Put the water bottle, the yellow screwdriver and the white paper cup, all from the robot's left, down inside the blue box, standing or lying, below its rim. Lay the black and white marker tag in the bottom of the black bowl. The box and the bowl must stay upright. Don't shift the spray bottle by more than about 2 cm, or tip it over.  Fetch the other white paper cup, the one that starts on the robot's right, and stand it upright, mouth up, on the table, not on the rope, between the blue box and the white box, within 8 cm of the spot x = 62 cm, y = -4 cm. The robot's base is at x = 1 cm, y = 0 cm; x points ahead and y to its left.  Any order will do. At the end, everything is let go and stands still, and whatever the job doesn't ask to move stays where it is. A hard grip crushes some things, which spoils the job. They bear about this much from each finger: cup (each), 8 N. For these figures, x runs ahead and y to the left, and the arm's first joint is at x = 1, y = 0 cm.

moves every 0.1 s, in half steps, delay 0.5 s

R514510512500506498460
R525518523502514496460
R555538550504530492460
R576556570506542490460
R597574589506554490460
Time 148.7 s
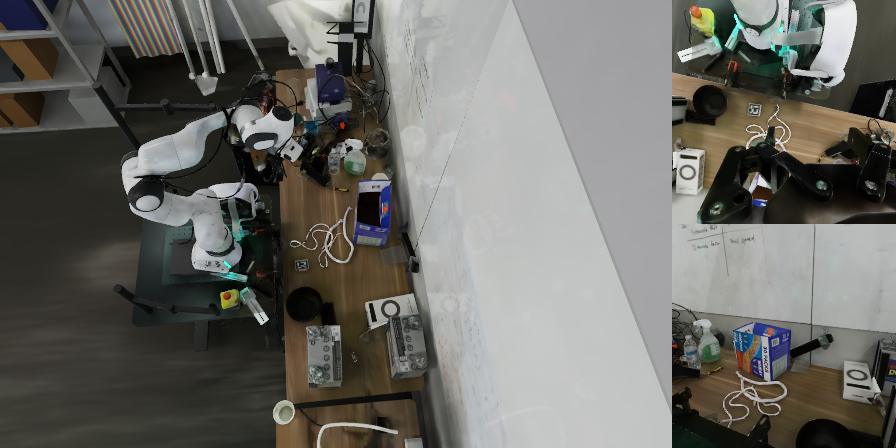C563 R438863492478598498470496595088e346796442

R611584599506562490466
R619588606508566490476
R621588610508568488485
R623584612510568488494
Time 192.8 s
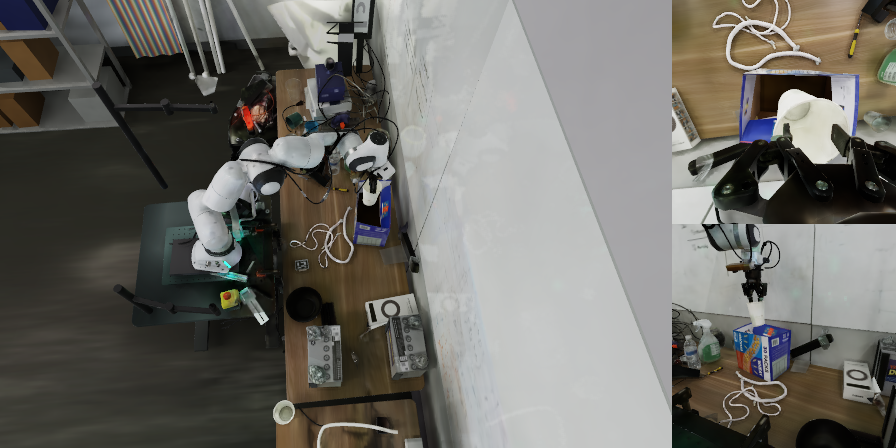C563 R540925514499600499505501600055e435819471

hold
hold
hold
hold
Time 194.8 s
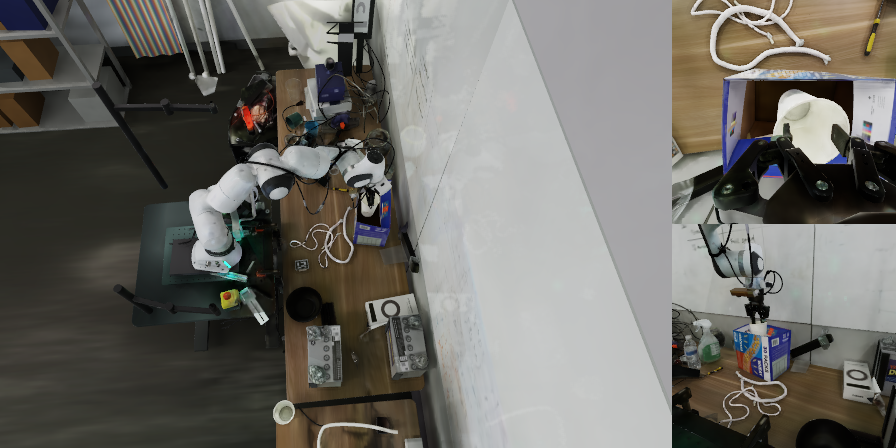C563 R539953512500600502505498600055e442829471

R508582516518502501500
R507580520518502501500
R509578524518502501500
R511572524516502500500
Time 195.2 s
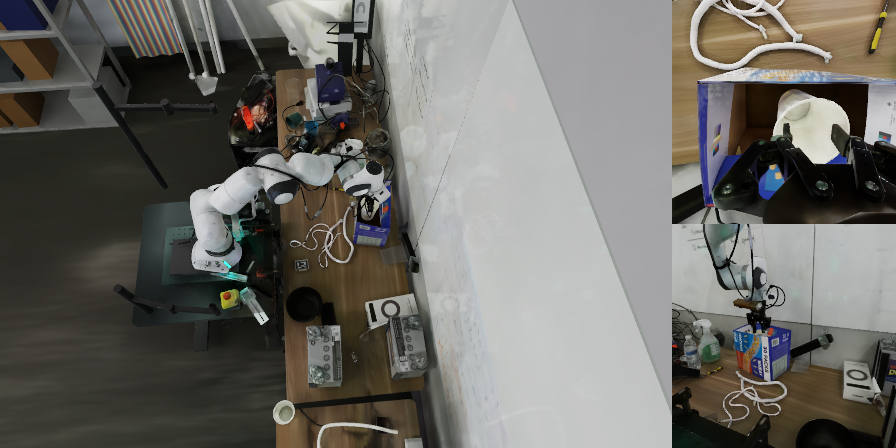C563 R539964513501600509505491599055e446835470

R513568524514504500500
R513558522510504502500
R511552520508504502500
R512542516506502502500
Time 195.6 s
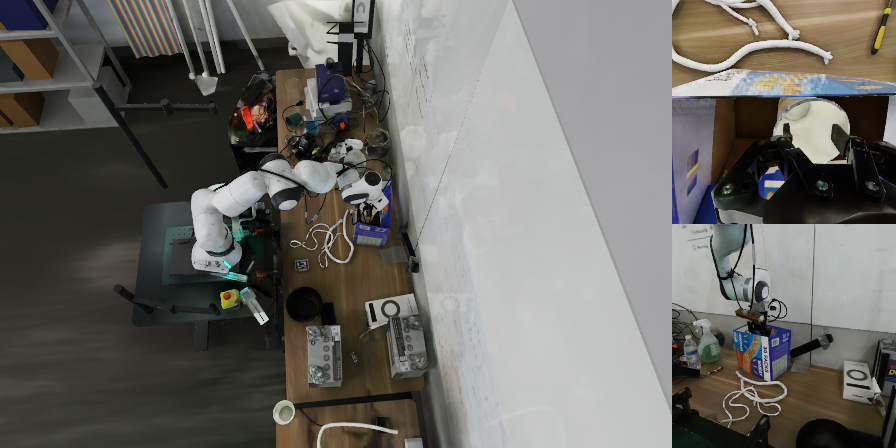C563 R538975514501599516504484599055e450841468

R512536514
R512528510
R514522508
R512516506
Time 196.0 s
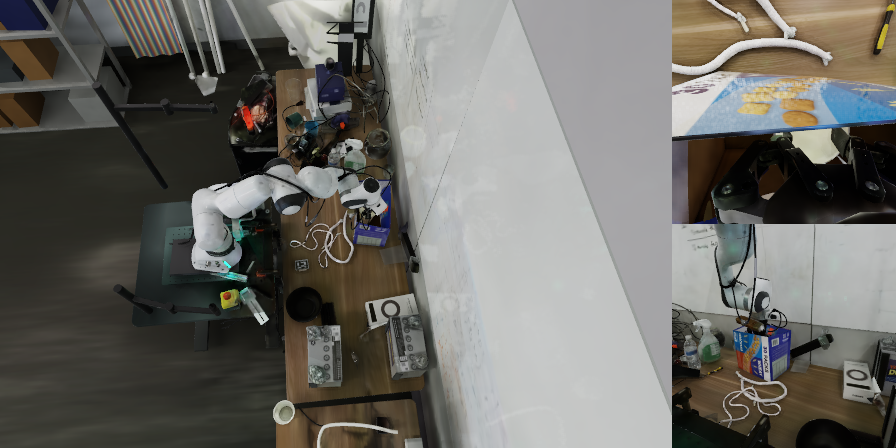C563 R538983516501598520505480598055e452846467

R512514506
R512514506
R510514506
R508514504502502500472
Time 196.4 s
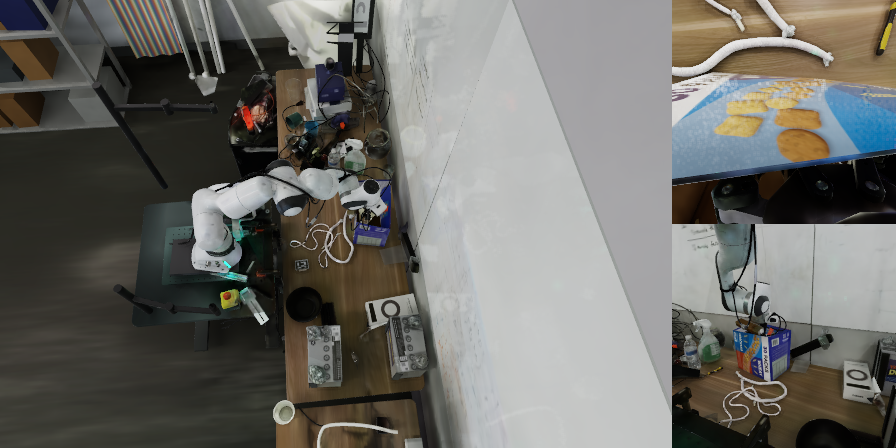C563 R538985517501598520504480598055e453849467

R506512504502502500472
R504506502500502500475
R502502502500500500484
R500498500500500500493
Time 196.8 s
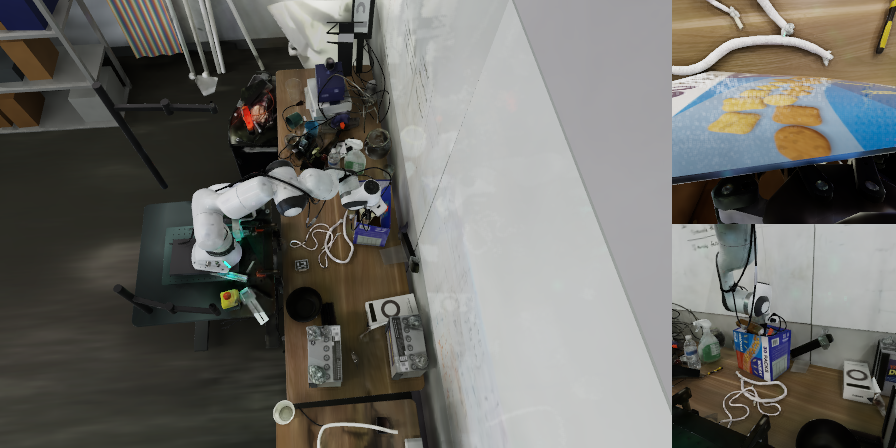C563 R538986518501598521505479598055e453850468

R500500500
hold
hold
hold
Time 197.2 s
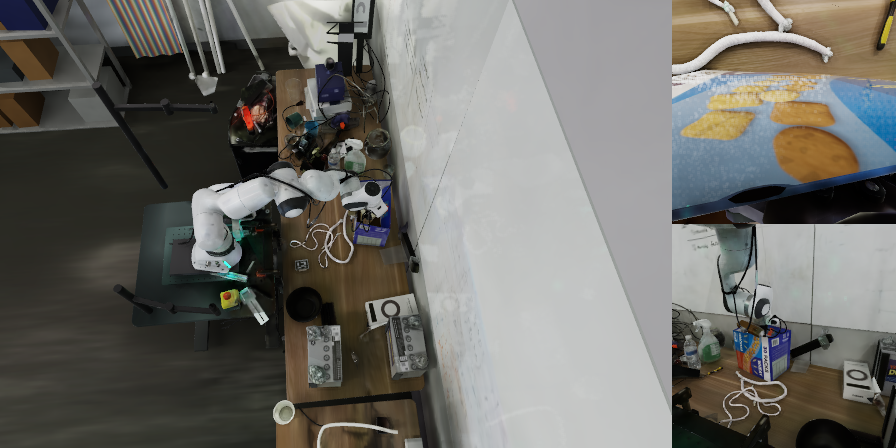C563 R539988518501598522506478597027e453852468

hold
R498482494496500500500
R498464488492500500500
R497428478486500502500
R493396466478500503500
R485358462474500505500
R479334459472502505500
R471316461472502505500
R465310461472504503500
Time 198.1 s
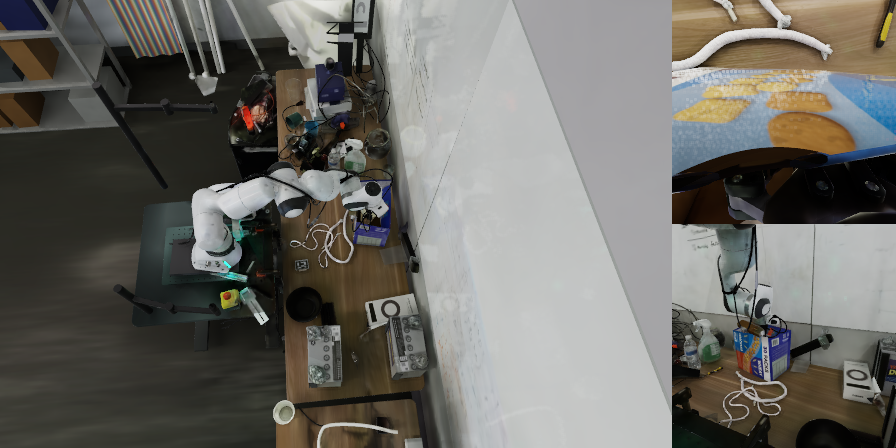C563 R541986518502598522505478597027e453850468

R448322486474498503528
R434336512476494503528
R412386557480486503526
R399430589484480502517
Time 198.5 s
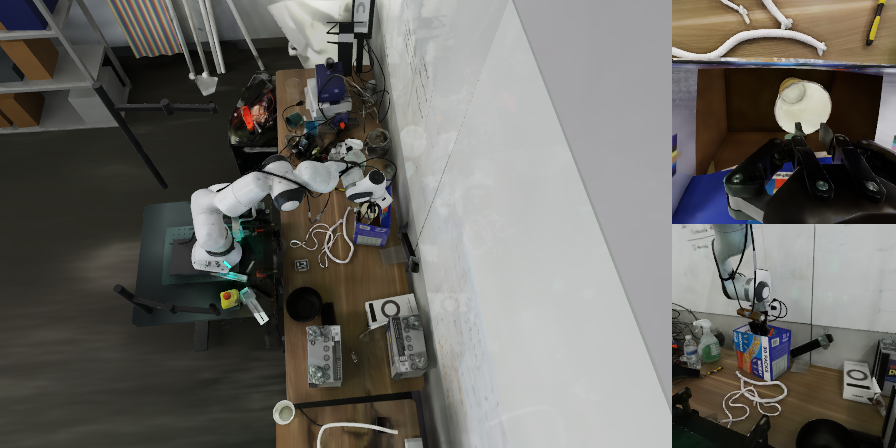C563 R543966516501599513504487599027e448839470

R393472611486476500508
R392494619488474500500
R396500619490472500500
R404496617490472500500
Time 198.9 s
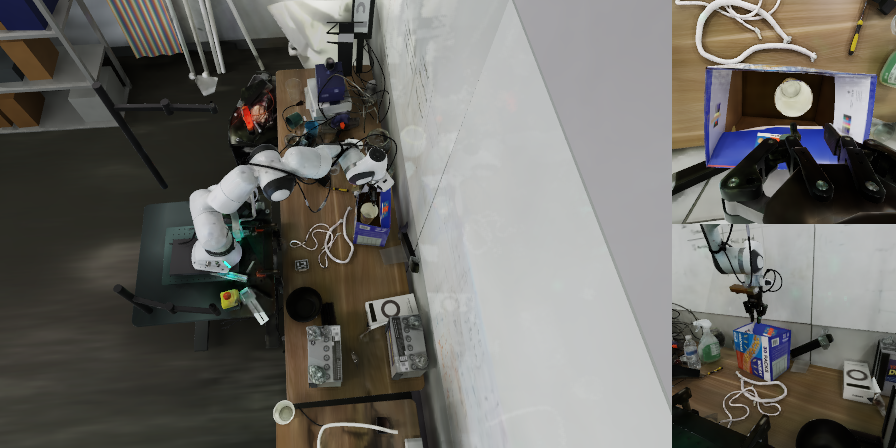C563 R539941521500600506499494600047e441827472

R412494617492472498500
R418496620492474498500
R422498626492474498500
R428500630492474498500
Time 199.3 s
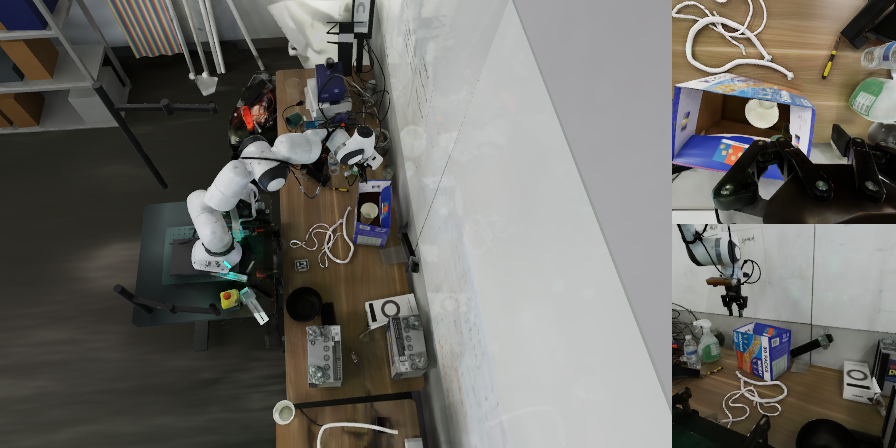C563 R524938543499600503484496599056e434823479

R434514628492474496500
R440526626492476496500
R455556609492480496500
R467582591492486496500
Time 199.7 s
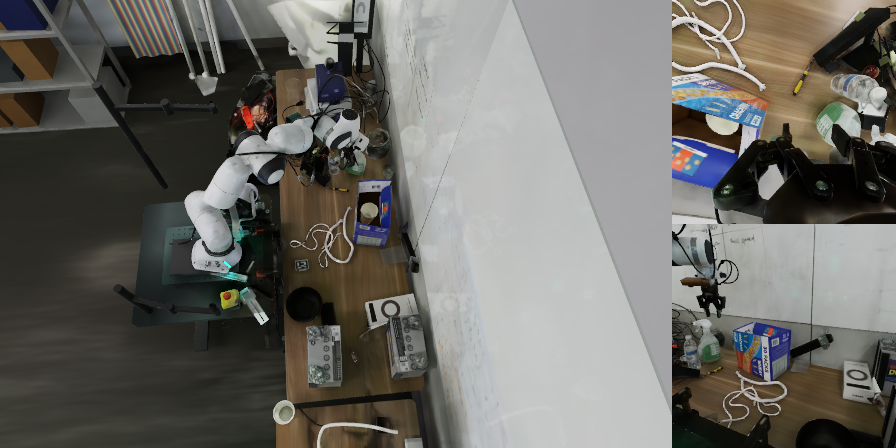C563 R509937564498600503468496595056e431824486

R490594560494492496500
R505596536494498496500
R518572517496502496500
R524544509496504494500
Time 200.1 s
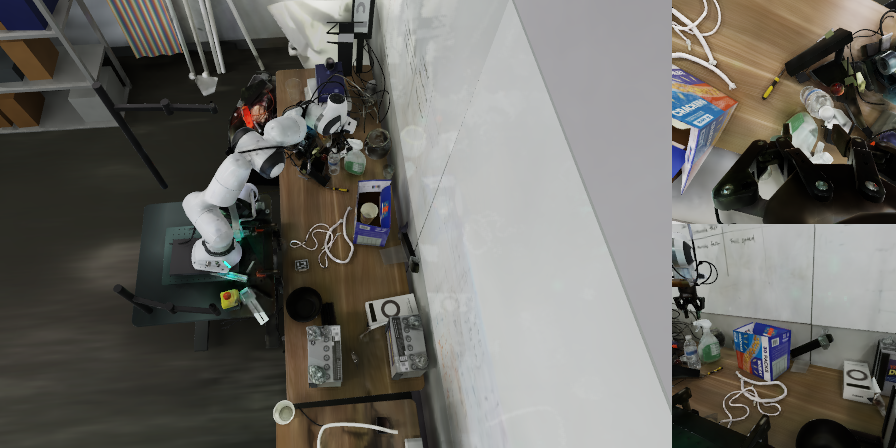C563 R496940585498600503454497589056e429831494

R522518507498504494500
R520502505498502492500
R516496502498502492500
R512496498496502494500
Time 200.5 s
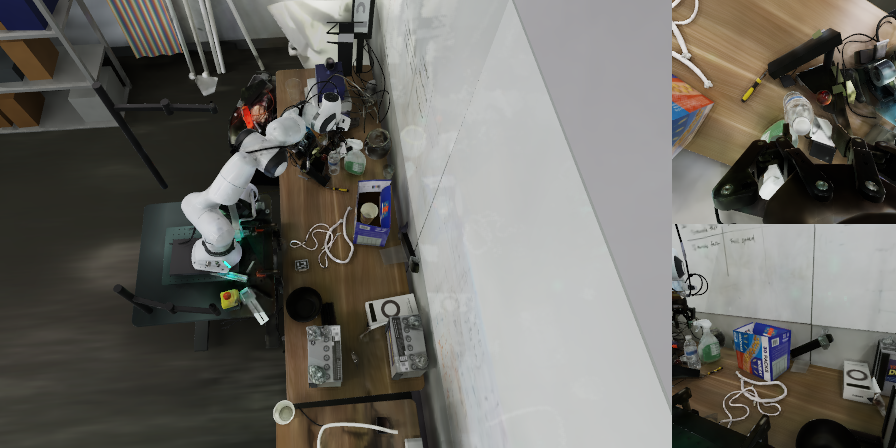C563 R492954592497600501449498586056e429841501

R510498498496502494500
R510498496496502494500
R506500496496504496500
hold
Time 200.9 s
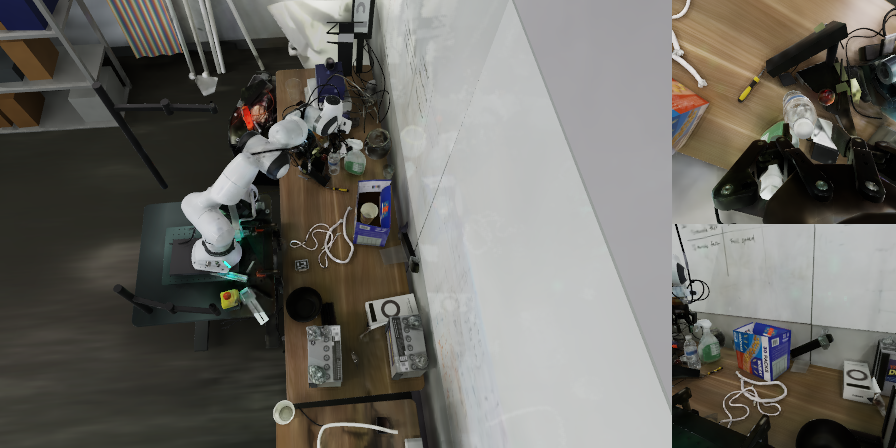C563 R493956593497600501450498586056e430845502

hold
hold
hold
hold
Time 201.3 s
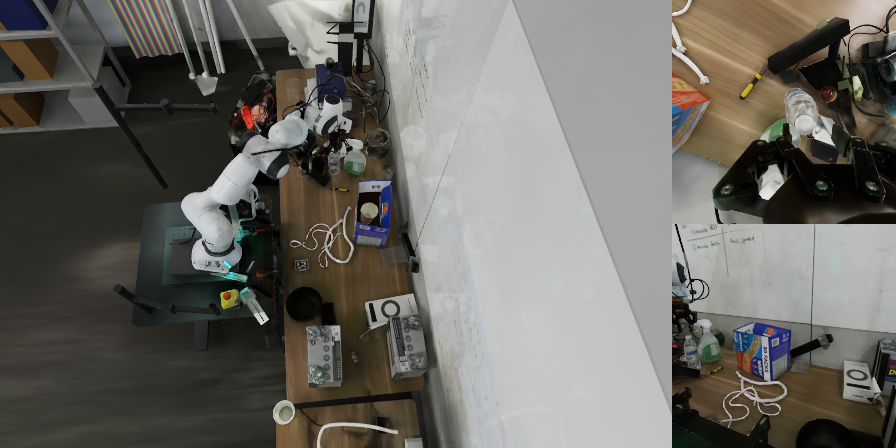C563 R494956593499600500450499587056e430845502

hold
R502516500
R504534502
R504550502
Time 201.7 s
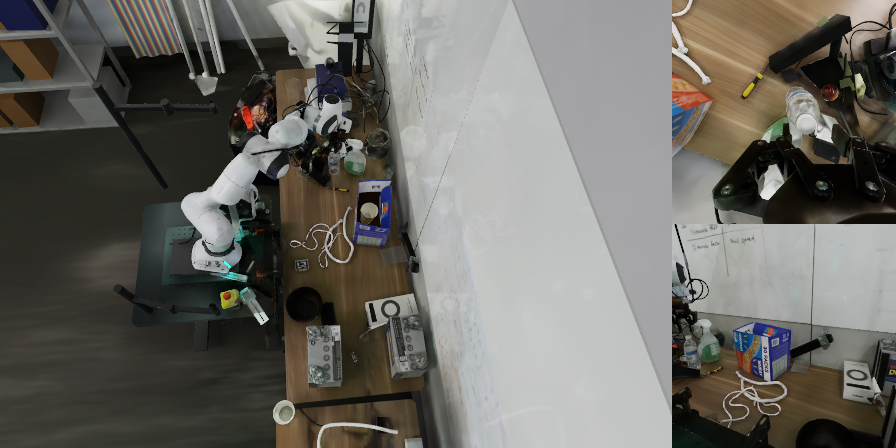C563 R495956593500600500451500587056e430846503

R504560504
R504554504
R506546508
R508526510
R510512512504498496500
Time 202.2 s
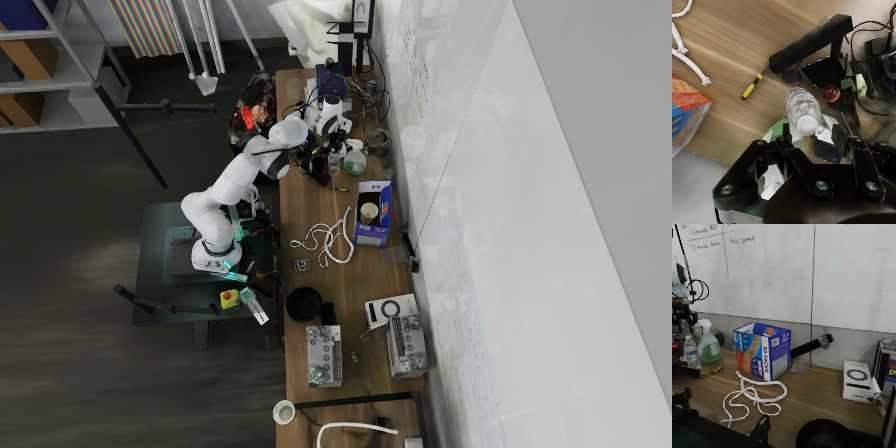C563 R495959593499600499451501587056e431848503

R510504512506498496500
R508500510506498496500
R508500508504498496500
R506500508
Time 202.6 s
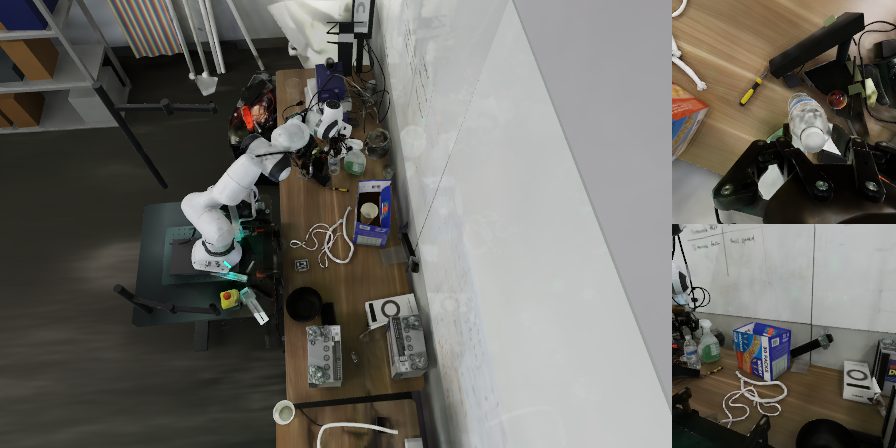C563 R494967592498600497451501587056e432852504

R504502504
R502502502
hold
hold
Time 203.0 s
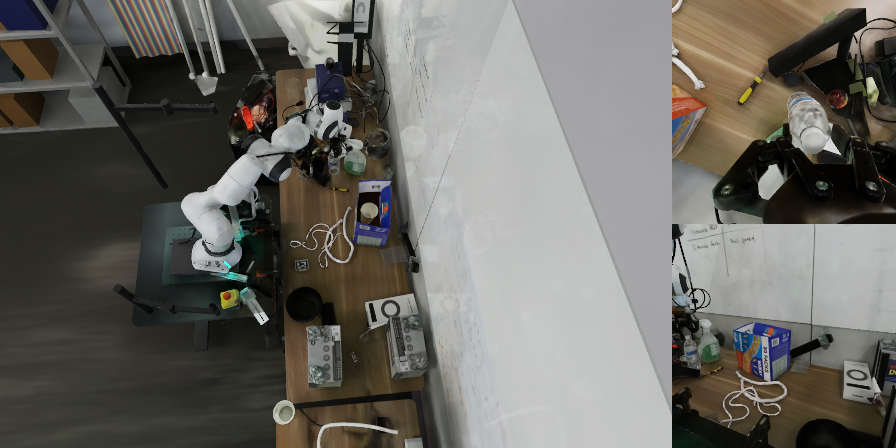C563 R495967593498600498451501587056e432853504

R500502496
R500500496
hold
hold
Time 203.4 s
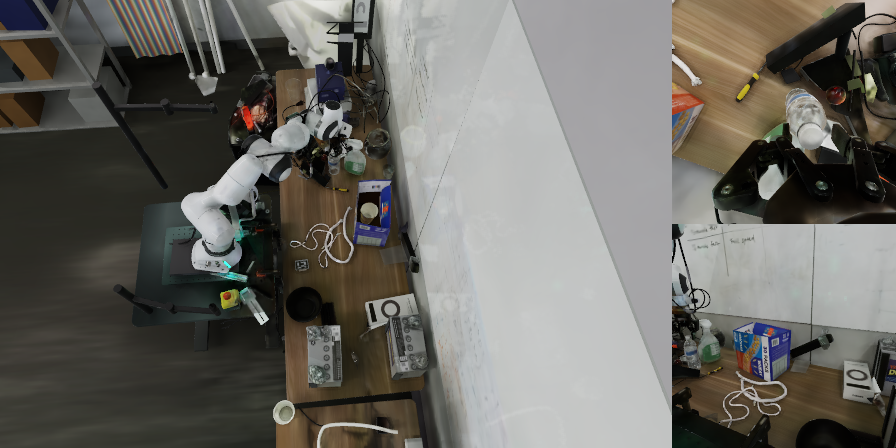C563 R495967594499600500451500587056e432854504

hold
hold
R498498498500500500460
R498498498500500500460
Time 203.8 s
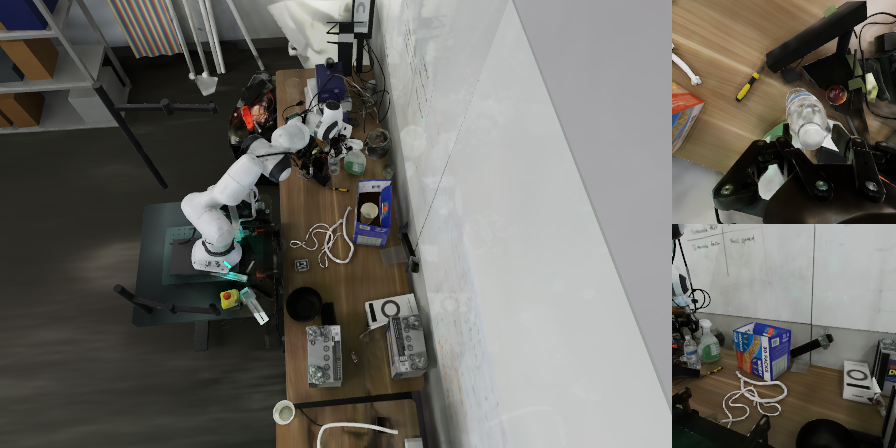C563 R495967594500600499451501587056e432854504

R498498498500500500460
R498496498500500500460
R500496500500500500465
R498496498500500500469
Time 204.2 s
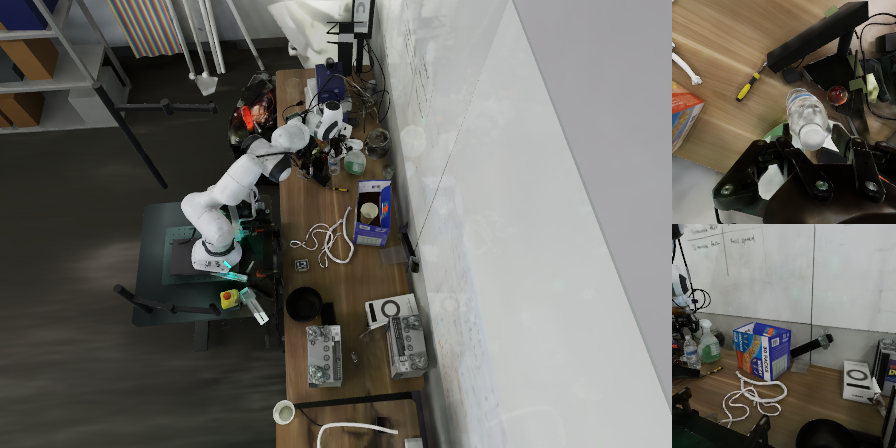C563 R495967594500600499450501587053e432854504

R498496498500500500469
R498496498500500500469
R500496498
hold
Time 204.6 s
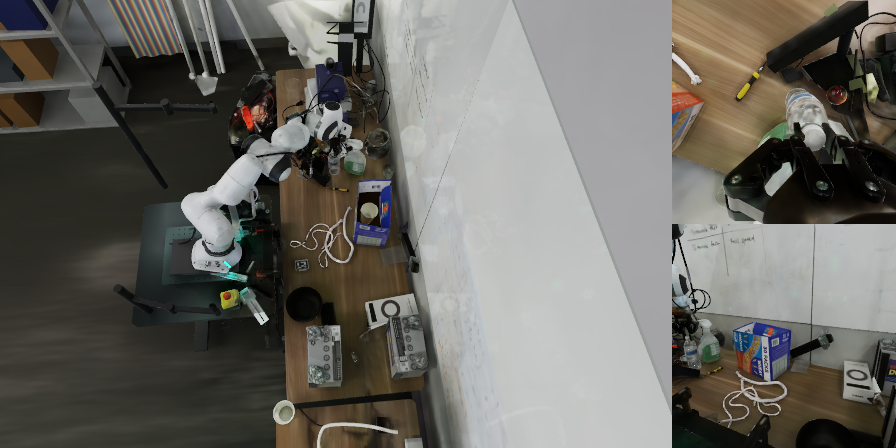C563 R495968594500600499450500587030e431854504

hold
hold
R498480500
R498464500
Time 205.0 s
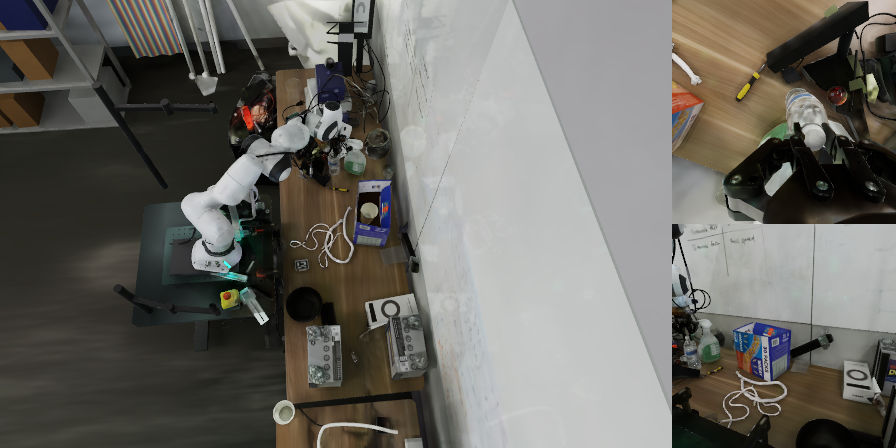C563 R495967594500600499450501587030e431853504

R498424496
R496390492
R491354480
R485332466498502506490
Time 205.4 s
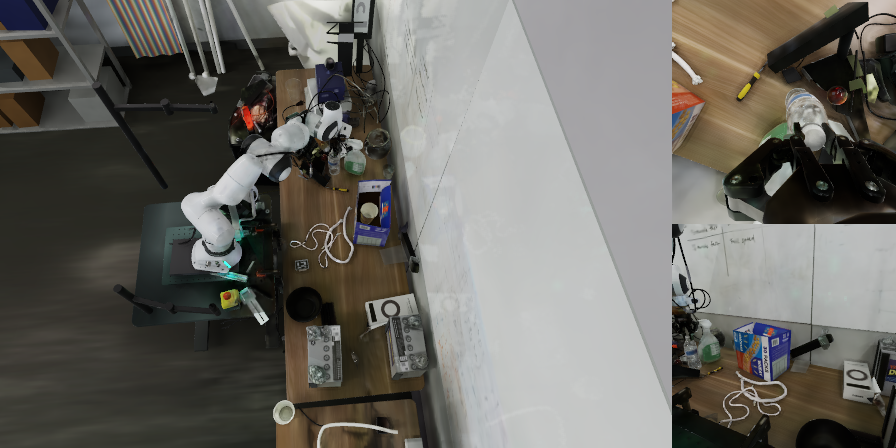C563 R495967594500600499450501587030e431852504

R481322455498502508490
R477322451498502508490
R482330439498498510490
R488338428498494510490
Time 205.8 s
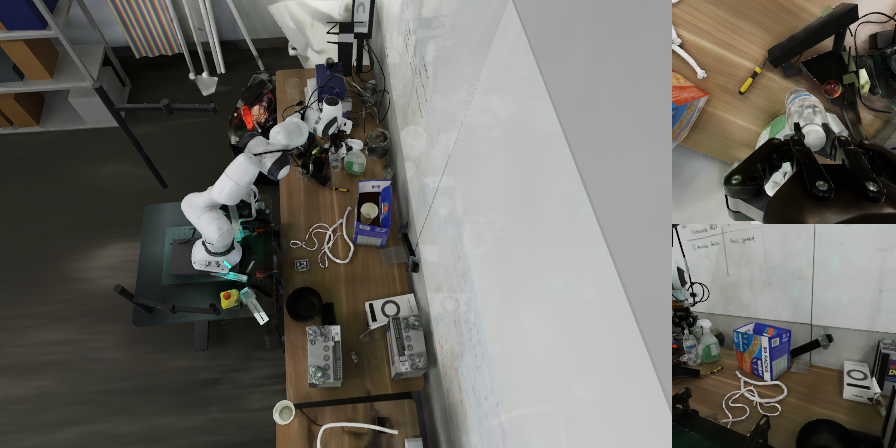C563 R497955595503600501450501586030e430845502

R505362404498486510490
R520380385500480508490
R536412363500474508490
R545436351500470508490
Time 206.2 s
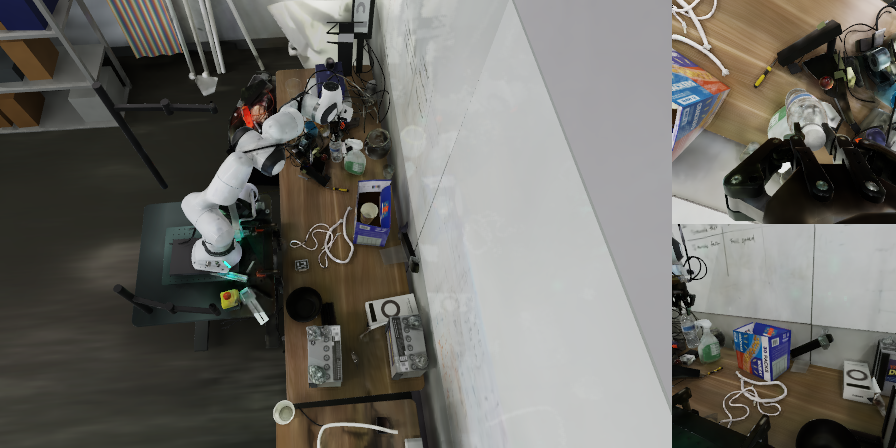C563 R498928590504600500450502587030e427830496

R551462347500466508490
R553478348500464508490
R554490354502462508490
R556496360504462506490
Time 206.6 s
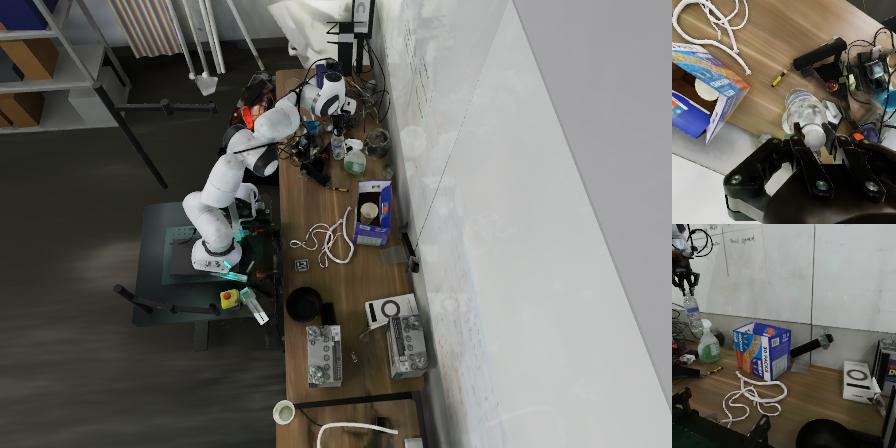C563 R503907575503600499444503582030e424817486

R562496364506460506490
R566496368506460504490
R570496370506460502490
R574494372508460502490
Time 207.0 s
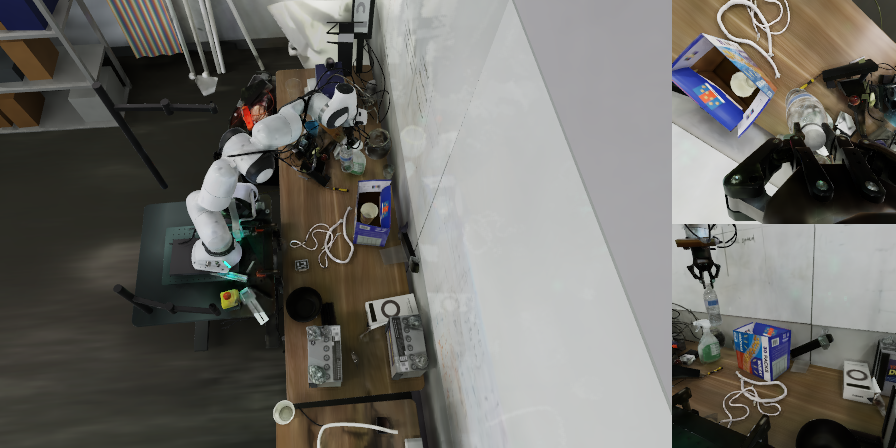C563 R513903549502600497430503572030e423810474

R576494374508462500490
R578494374508462500490
R571494392508466500490
R565494412508470500490
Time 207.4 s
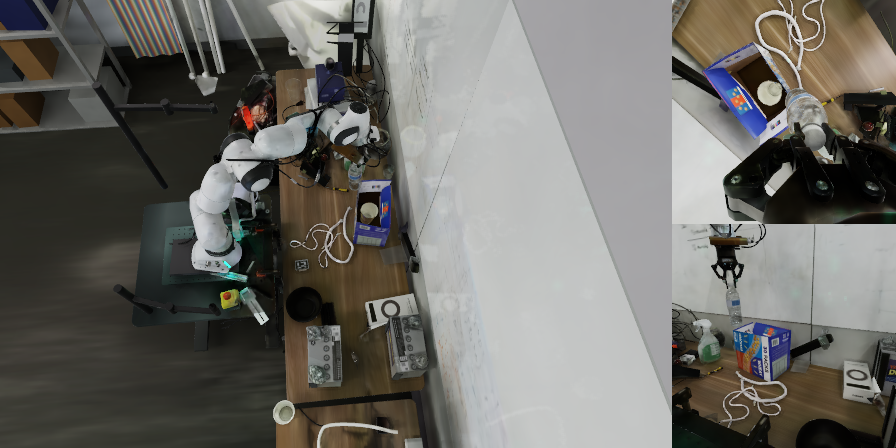C563 R524903525500600496418502557030e425808466

R552494450508478500490
R543494479508484500490
R532496505508490500490
R527496519506494500490
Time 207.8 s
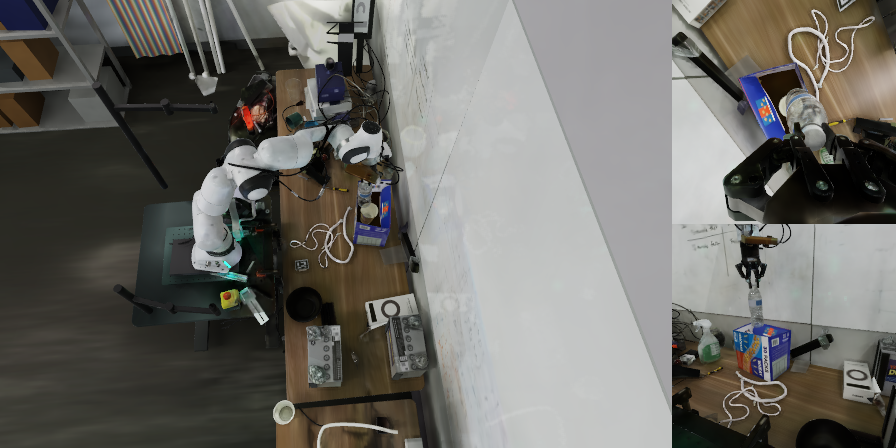C563 R534903502499600496409501541030e427807459

R525498523506496500490
R525498523506498500490
R525498523506498500490
R525498523506498500490
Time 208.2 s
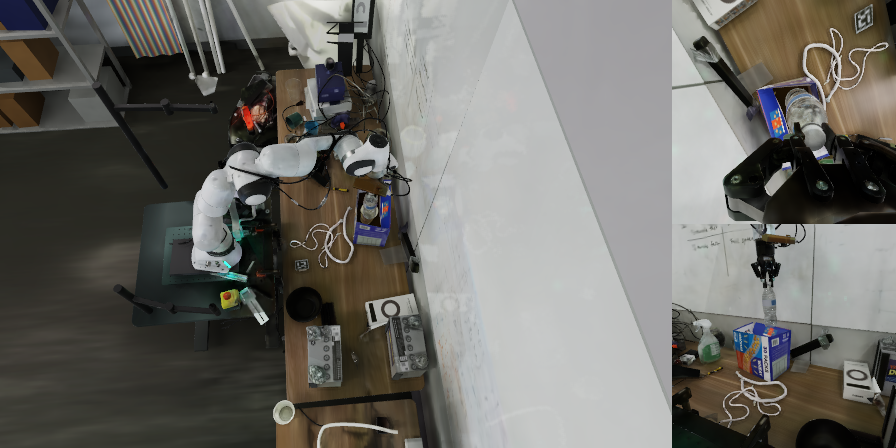C563 R538903492500600497406501533030e427807456

R523498521506498500490
R520496515
R514492508
R508490502
